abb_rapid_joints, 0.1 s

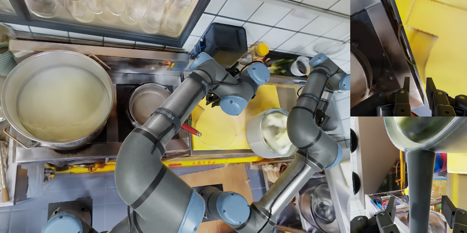R joints -130 -154 -26 -148 67 -111, 319 -891 162, -84 19 -50, 51 -1 -86, 62. L joints -133 -124 -64 -84 93 -23, 440 -276 211, 1 6 -100, -36 -93 -6, 23. Camera 147 190 1036, 26 -32 -91, -9 -95 31
T_ROB_R: MoveAbsJ [-130.4,-153.6,-26.0,-147.8,66.7,-111.2], vmax, fine, tool0;
T_ROB_R: g_MoveTo 61.6;
T_ROB_L: MoveAbsJ [-133.1,-124.4,-63.5,-84.0,93.1,-23.1], vmax, fine, tool0;
T_ROB_L: g_MoveTo 22.9;

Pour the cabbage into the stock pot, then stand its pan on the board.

T_ROB_R: MoveAbsJ [-130.3,-154.2,-25.8,-148.9,66.3,-110.3], vmax, fine, tool0;
T_ROB_L: MoveAbsJ [-133.8,-124.6,-62.1,-84.1,92.2,-20.4], vmax, fine, tool0;
T_ROB_L: g_MoveTo 22.6;
